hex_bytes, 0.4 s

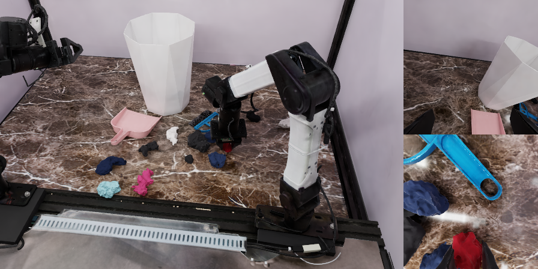R 76 743 728, 0 99 15, 100 -1 5, 28. L -387 495 864, 40 34 85, 90 -34 -29, 87. Camera 767, 0 69 72, 100 0 0

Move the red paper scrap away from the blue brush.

7CE9BB64080A810801C8D5AE99F85E79E62596453B
